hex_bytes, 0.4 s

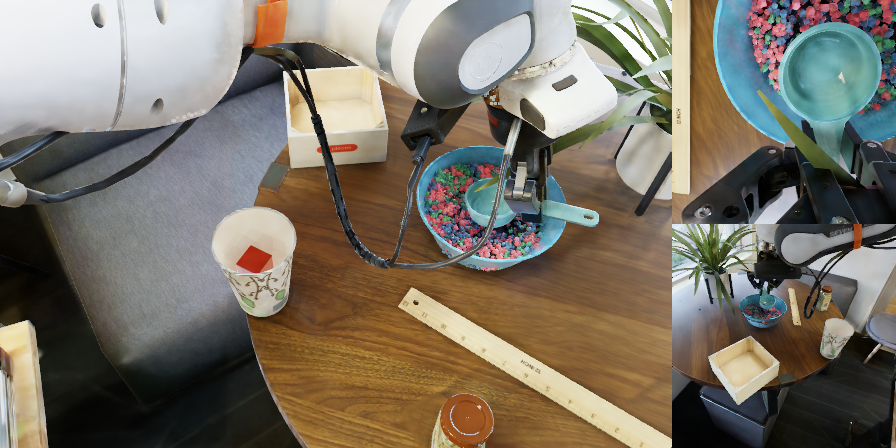R 220 546 438, 26 96 -9, 37 -2 93, 24. Camera 639, 0 80 60, 100 0 0

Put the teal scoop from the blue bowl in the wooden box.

B93A285F173D6EB647FFD
